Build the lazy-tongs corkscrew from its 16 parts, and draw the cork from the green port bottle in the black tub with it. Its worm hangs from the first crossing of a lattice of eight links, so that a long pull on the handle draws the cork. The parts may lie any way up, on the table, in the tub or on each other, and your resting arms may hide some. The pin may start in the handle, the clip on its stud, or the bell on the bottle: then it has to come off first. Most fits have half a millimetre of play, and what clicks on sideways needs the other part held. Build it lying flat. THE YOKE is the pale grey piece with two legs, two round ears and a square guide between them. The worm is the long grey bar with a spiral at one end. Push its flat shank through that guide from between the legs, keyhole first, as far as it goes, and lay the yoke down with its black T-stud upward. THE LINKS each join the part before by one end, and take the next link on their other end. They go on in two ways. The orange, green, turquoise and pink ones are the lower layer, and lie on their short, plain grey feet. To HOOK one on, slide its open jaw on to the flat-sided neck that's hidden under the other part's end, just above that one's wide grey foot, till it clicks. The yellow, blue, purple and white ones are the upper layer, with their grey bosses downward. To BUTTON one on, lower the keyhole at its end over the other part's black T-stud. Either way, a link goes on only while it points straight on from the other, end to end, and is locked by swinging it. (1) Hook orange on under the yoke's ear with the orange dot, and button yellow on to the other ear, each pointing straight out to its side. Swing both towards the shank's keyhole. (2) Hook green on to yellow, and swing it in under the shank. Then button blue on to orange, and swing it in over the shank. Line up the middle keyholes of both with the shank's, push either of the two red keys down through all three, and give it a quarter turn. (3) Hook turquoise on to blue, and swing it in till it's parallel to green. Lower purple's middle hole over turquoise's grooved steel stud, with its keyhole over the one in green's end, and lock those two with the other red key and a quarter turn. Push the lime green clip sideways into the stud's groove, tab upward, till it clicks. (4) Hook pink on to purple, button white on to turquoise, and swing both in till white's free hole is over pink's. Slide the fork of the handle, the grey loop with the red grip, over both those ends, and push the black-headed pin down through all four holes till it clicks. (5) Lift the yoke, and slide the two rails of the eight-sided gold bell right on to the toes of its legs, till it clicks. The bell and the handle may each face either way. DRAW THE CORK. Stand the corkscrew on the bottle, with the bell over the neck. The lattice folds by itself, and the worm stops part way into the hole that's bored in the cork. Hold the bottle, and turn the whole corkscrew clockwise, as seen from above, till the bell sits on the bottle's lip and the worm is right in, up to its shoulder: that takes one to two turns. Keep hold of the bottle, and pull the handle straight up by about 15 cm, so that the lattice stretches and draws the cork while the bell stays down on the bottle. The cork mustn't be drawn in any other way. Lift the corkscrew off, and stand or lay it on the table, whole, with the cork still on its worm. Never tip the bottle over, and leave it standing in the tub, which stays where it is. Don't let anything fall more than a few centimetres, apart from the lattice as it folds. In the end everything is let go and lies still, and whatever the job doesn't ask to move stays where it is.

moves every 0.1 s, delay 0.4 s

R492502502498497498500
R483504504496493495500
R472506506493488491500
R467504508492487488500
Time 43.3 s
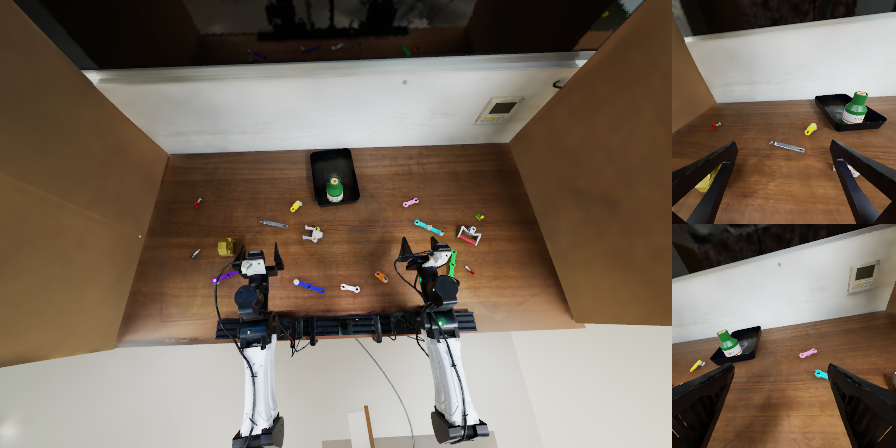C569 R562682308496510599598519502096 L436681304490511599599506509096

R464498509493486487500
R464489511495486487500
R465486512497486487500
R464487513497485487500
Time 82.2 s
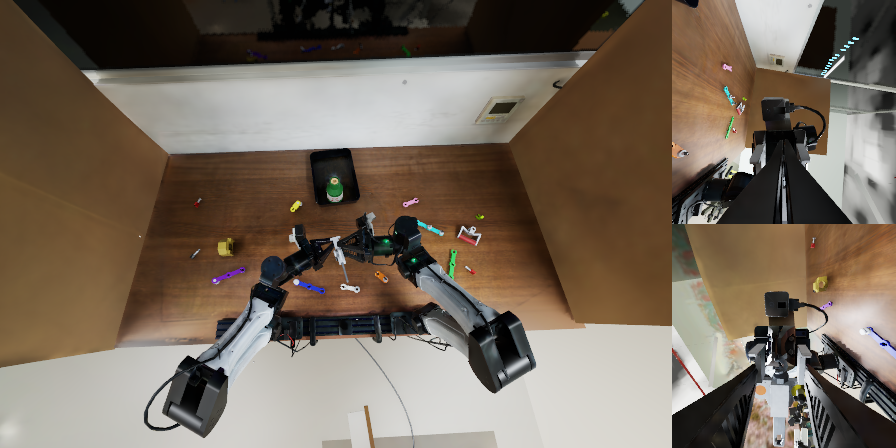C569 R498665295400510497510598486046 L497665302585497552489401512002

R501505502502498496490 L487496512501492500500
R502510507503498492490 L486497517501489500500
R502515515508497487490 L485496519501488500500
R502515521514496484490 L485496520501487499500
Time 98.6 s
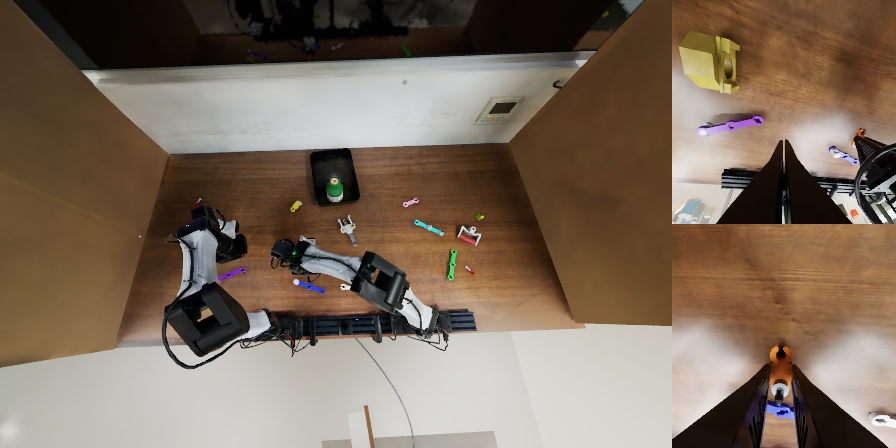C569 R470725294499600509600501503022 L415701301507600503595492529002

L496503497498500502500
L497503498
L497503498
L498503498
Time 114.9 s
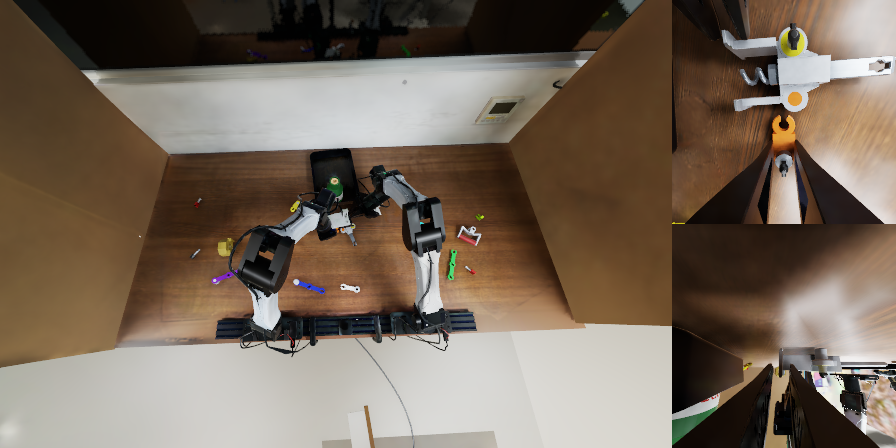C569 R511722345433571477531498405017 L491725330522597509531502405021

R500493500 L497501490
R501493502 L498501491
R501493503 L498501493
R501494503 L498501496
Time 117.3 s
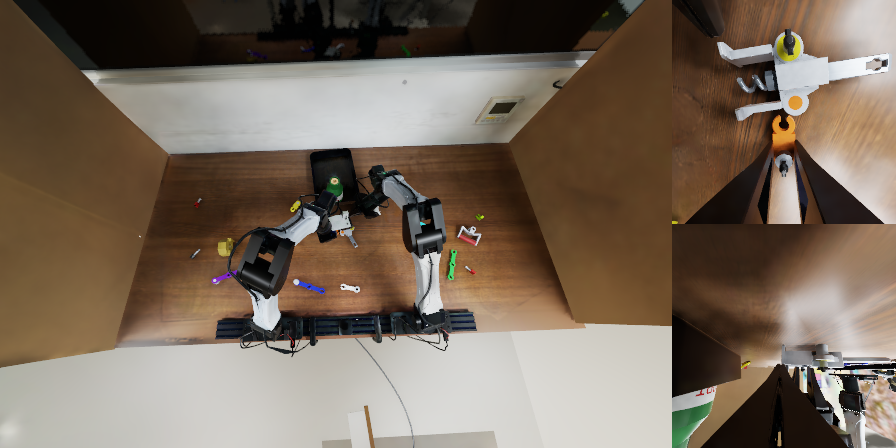C569 R510720344434571477532499405000 L491725328522597508531501405021

hold
R500500500500500500523
R500500500500500500523
R506495502500500500515
R511490504
R514487506
R516486506
R516487505
R515487504
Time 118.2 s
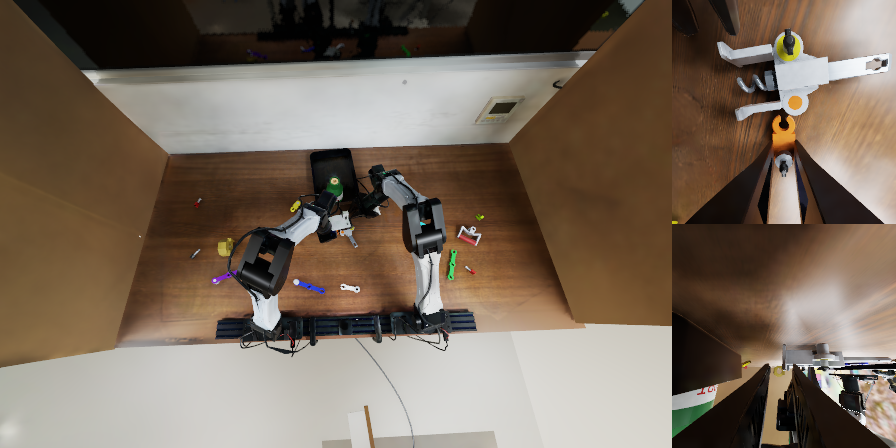C569 R510720344434571477531499405023 L491725327522597508531501405021

R510492502
R506497501
R503501498
R502501498
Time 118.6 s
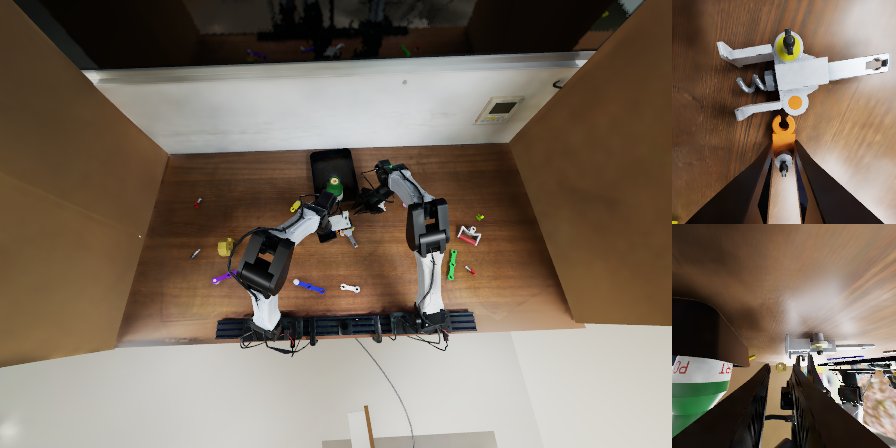C569 R515715347433571478530499405023 L491725327522597508531501405021

R502501498
R502501498
R502501498
R502501499
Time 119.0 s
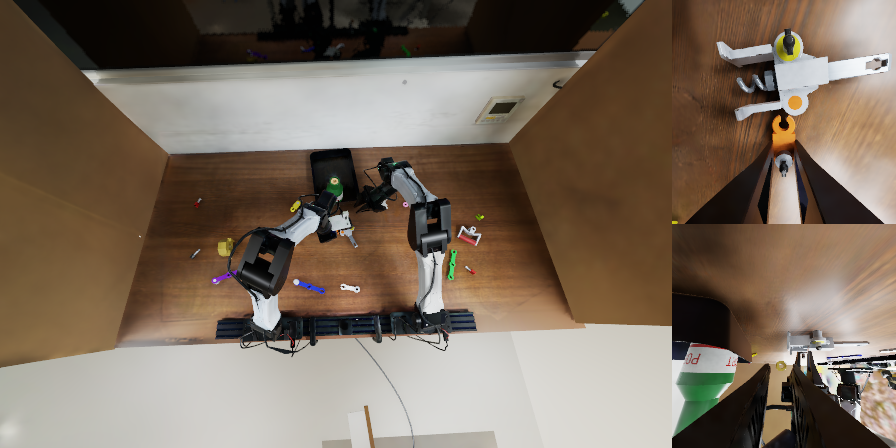C569 R516713348433571479531500405023 L491725327522597508531501405021

R502502499
R502502500
R502502500
hold
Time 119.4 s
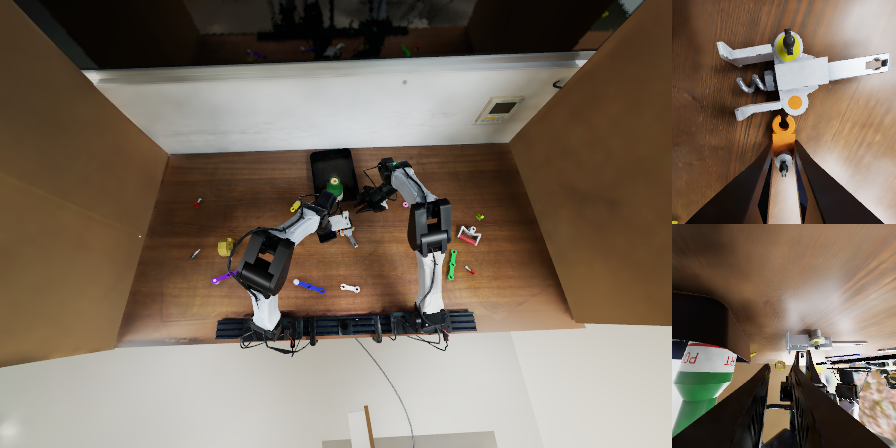C569 R516713347433571478532500405023 L491725327522597508531501405021

hold
hold
hold
R496502497500497500500
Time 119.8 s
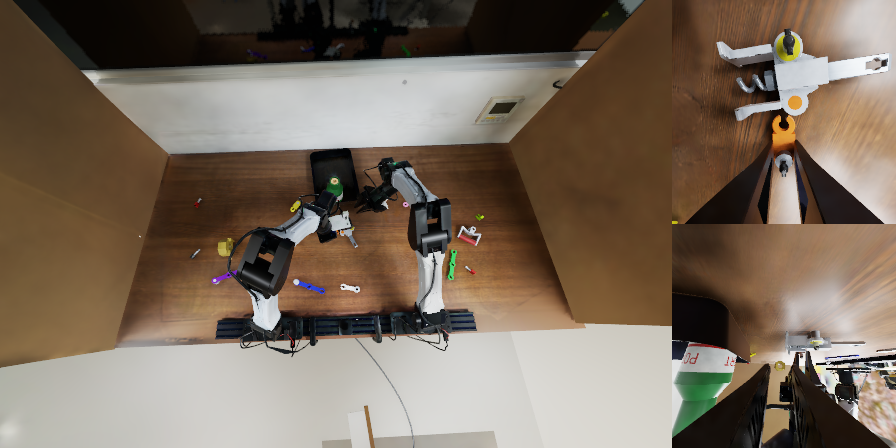C569 R517713347433571478532500405023 L491725327522597508531501405021

R492503495500493500500
R489505495500490500500
R487510495500488500500
R484522491499490500500
R484527490498493500500
R486526490497496500500
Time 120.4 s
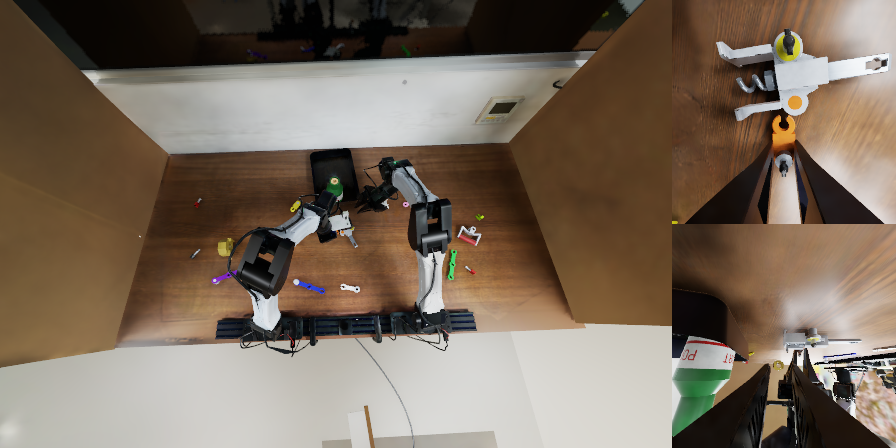C569 R517711347434572477534500406023 L491725327522597508531501405021

R489526489496498499500
R490528488495499499500
R490527486494499499500
R490525486493500499500
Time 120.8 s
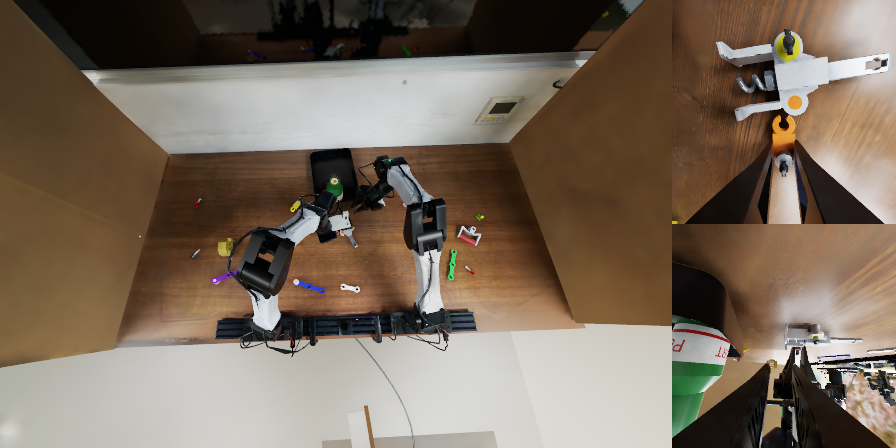C569 R513711346436572473541503409023 L491725327522597508531501405021

R491524487493500499500
R492523487493501499500
R493521488493501499500
R494519488493501499500
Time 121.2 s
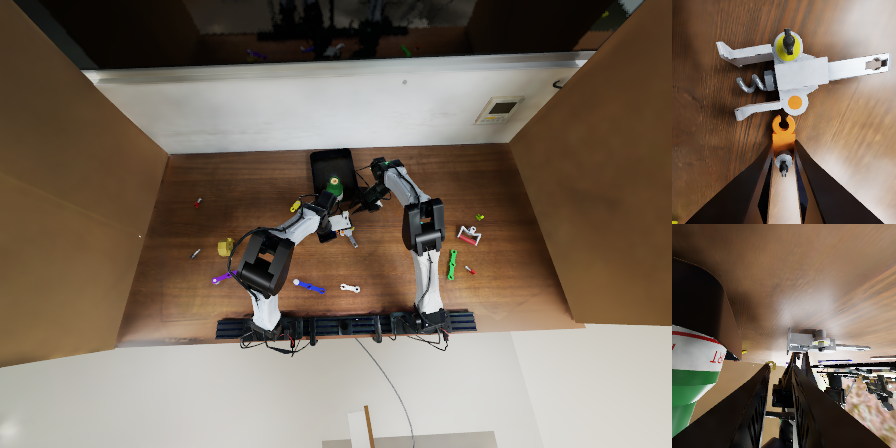C569 R511714346436572474543505410023 L491725327522597508531501405021

R494517489493500499500
R495517489493500499500
R495517490494500499500
R495517491494500499500
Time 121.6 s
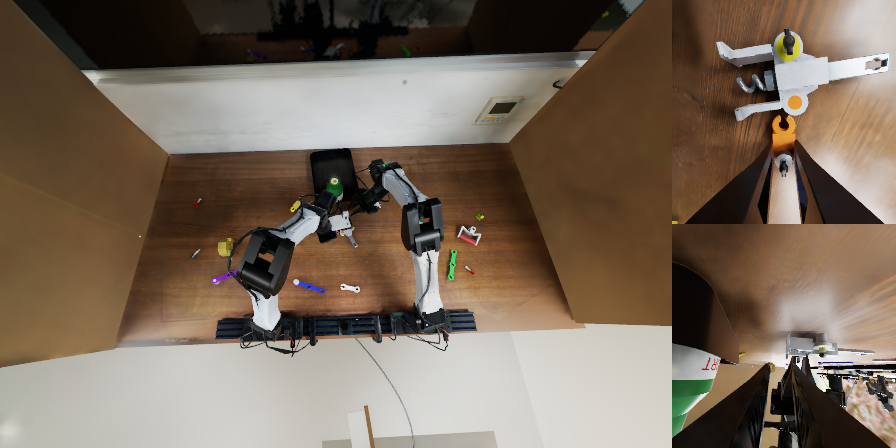C569 R510716345436572473543505410023 L491725327522597508531501405021

R496516490494500499500
R498512492495501499500
R499506496
hold
hold
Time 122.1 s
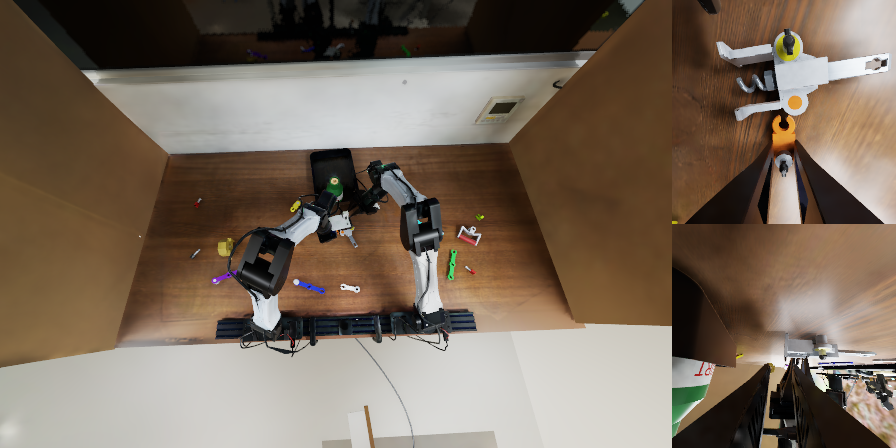C569 R509717344437572471543502410023 L491725327522597508531501405021

hold
R499499500500500501477
R499499500500500501477
R500499500500500501494
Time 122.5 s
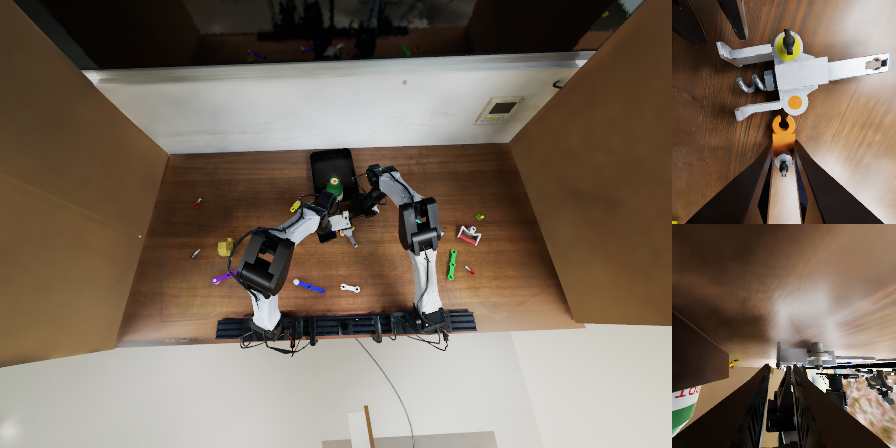C569 R509720342437572469543499410023 L491725327522597508531501405021

hold
hold
hold
hold
